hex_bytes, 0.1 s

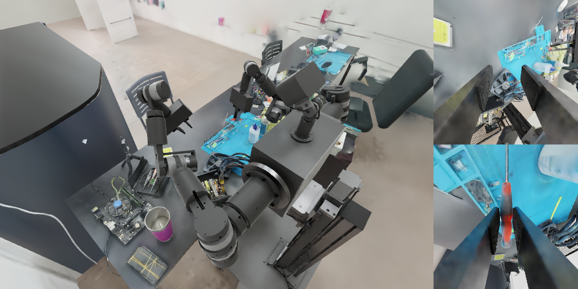R 117 791 942, -17 95 -25, 46 -15 -88, 15. L -148 683 737, 38 86 35, 77 -50 41, 36. Camera 905, 0 73 68, 100 0 0

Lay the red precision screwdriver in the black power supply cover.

74186E7F674C76F8F9FFF7CB92782877082072C929
